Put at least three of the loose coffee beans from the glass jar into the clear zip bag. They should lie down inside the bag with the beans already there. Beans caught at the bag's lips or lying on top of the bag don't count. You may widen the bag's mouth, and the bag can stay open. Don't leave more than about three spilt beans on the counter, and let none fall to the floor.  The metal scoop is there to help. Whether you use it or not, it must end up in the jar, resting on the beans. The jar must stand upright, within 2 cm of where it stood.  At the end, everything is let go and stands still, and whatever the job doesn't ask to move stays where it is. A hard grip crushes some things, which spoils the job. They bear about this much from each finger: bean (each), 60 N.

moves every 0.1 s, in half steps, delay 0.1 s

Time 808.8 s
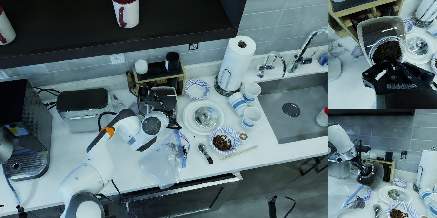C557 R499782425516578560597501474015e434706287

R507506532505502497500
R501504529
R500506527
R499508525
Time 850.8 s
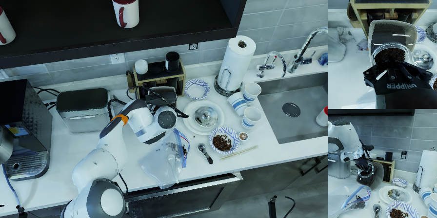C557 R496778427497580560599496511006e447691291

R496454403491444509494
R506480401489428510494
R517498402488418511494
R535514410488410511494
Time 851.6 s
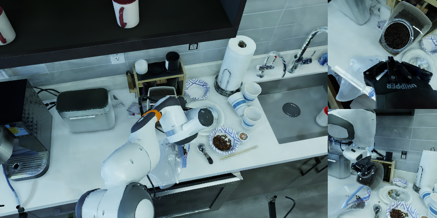C557 R509777405465587534564496577006e470674292

R571512455495406512494
R564508459496412509494
R561510460498418505494
R543518465496432502494
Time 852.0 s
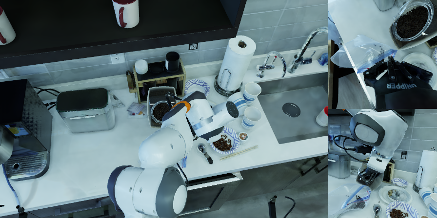C557 R522781399451586514525498597006e486672303

R528530468496446500494
R510542475494464496494
R496550479491476496494
R486550482491486496494
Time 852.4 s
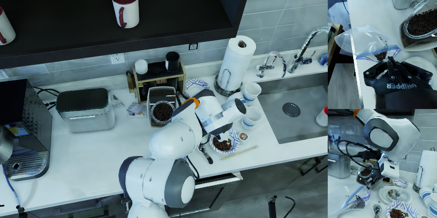C557 R524786397449586505506497600006e490675309

R485544488495492498494
R486538494
R488534495
R490534494
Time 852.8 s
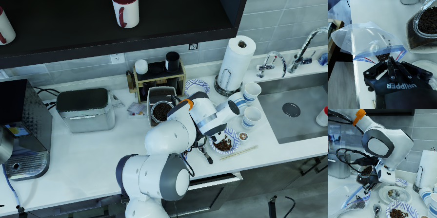C557 R521794396450586501501500600006e487679313

R489534492
R494522492
R498510492
R504500494
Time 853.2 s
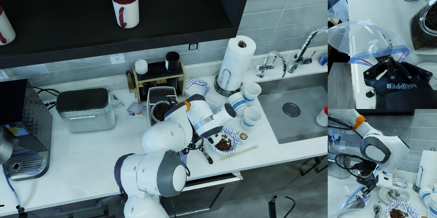C557 R519799396450587500501500600006e486681315

R504494496
R504492494
R502492495
R500492496
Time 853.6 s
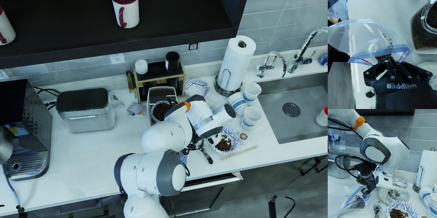C557 R519800396450587500501500600006e486681316

R498492496
R496492497
R494494496
R494494496
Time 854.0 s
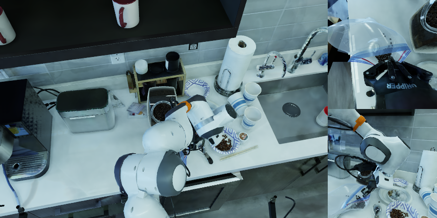C557 R520799395450587501501500600006e486681315

R495498498
R496500497
hold
hold
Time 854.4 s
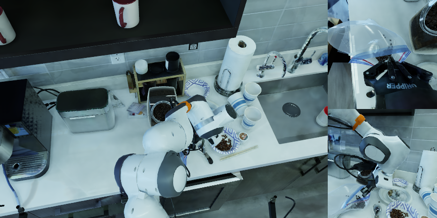C557 R519799395449586501501499600006e486680315

hold
hold
hold
R503500501499498498514
R502500499497498499509
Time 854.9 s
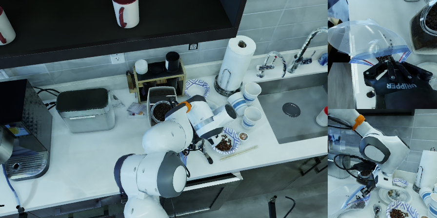C557 R519799395449586501501499600006e486680315

R502500499497498499509
hold
hold
hold
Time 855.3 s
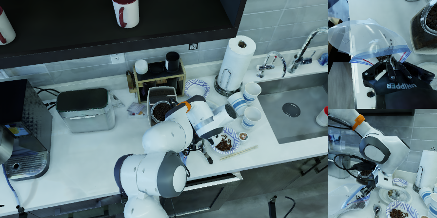C557 R519799395450586501501500600015e486680315

hold
hold
hold
hold
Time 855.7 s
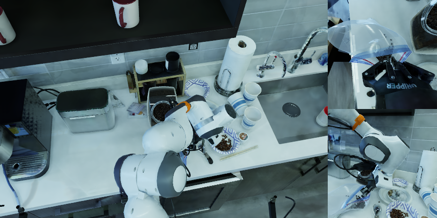C557 R519799395450587500500500600015e486680315

R507488501
R513476500
R531448500
R543422501498504501500
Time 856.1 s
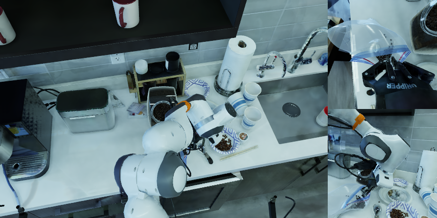C557 R520797395451587499499500600015e486680314

R536412504501516502500
R520408508503528505500
R485424510502548508500
R456438511503562510500
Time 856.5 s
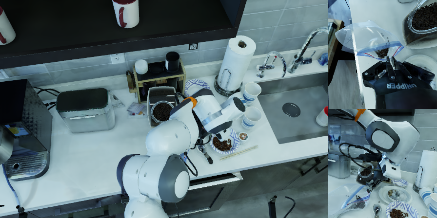C557 R527786397452588503507500600015e487677311

R432458512503576510500
R417474513505588511500
R410484512506594512500
R412492509506596512500
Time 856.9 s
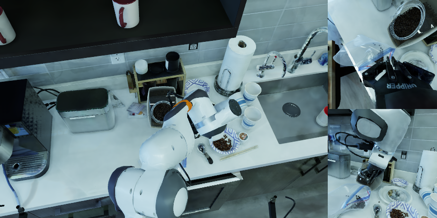C557 R520777401456587522542499591015e484671298

R422496506505598511500
R435498504504598507500
R448496504503598501500
R456492502503600496500
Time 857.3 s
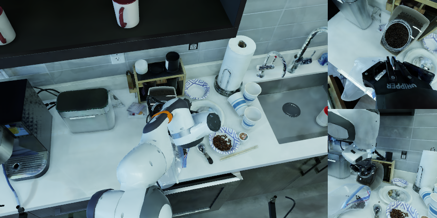C557 R504773405463582543577502563015e472670285

R467494510502594495500
R478496518504586494500
R496506536504572494500
R508516552504560494500
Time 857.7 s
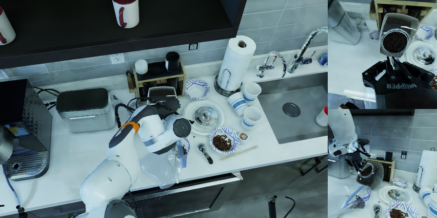C557 R494771409483583554596502527015e456677276

R521514546503542496500
R528512533504528498500
R534508519504518500500
R530504510504512500500
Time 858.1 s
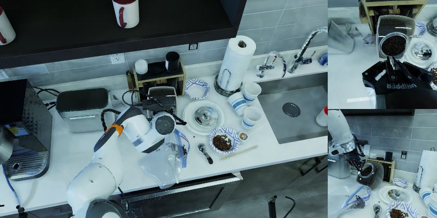C557 R493773414495583556600500510015e447685278

R524504508503510501500
R519504506503510501500
R516504505503508501500
R511504504503506501500
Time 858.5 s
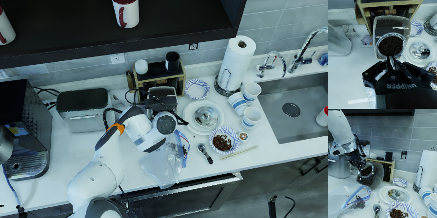C557 R495773415496582556600500506015e447685279

R505502502
hold
hold
hold
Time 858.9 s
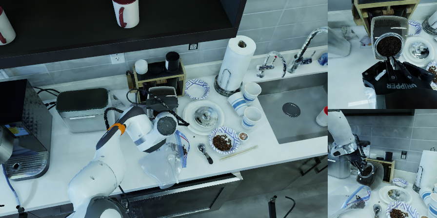C557 R496773415497582557600501505015e447686280

R502506517506512499500
R504512538511524499500
R506520551513530498500
R509526558512532496500
R512532554509526495500
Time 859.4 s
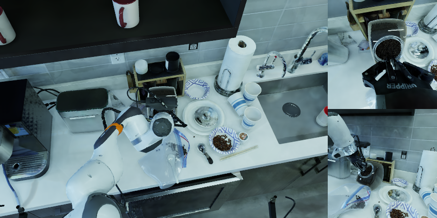C557 R496775419503579561600501494015e445689282

R513534552507518496500
R511528539505510497500
R510518529504504498500
R505508520
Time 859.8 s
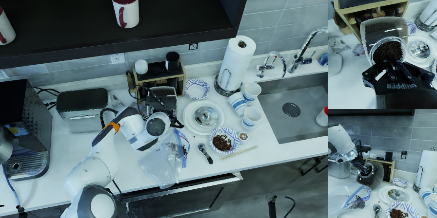C557 R498781425510578562599500484015e441696289

R501502515
R497500515
R497498515
R497496517
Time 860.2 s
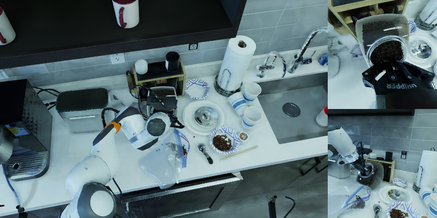C557 R498784427510577563599501483015e441698291

R500496518
R500496518
R501498520
R498500514
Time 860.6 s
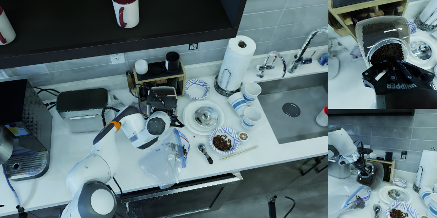C557 R498784428510577563598501483015e441699292

R497504508
R496504504
R497504504
R496504502
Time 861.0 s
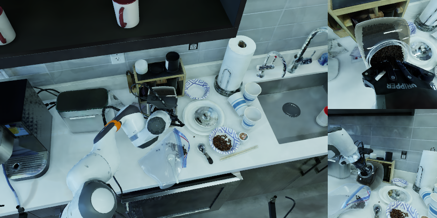C557 R499784429511577563598501482015e441699293

R496504502
R496504502
R496504502
R496504502
R496504502
R497502504
R497500504
R497502504
R497502504
R497504504
R497506504
